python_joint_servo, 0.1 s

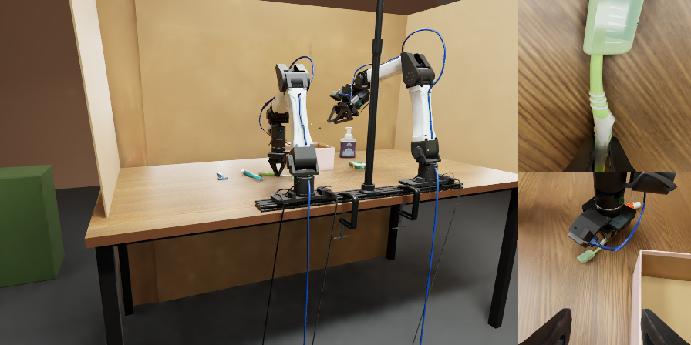R joints 8 102 89 -67 -54 -77, 344 -70 227, 0 82 -57, 100 -1 -1, 48. L joints -11 116 75 -50 0 118, 353 179 13, -1 0 -100, -77 64 1, 10. Camera -877 726 337, 91 -34 -23, -35 -94 0
right.servo_j([0.136, 1.781, 1.560, -1.174, -0.948, -1.351])
right.gripper.move(0.048)
left.servo_j([-0.189, 2.018, 1.317, -0.876, -0.001, 2.066])
left.gripper.move(0.010)

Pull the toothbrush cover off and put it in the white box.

left.servo_j([-0.189, 1.972, 1.390, -0.987, 0.008, 2.057])
left.gripper.move(0.000)
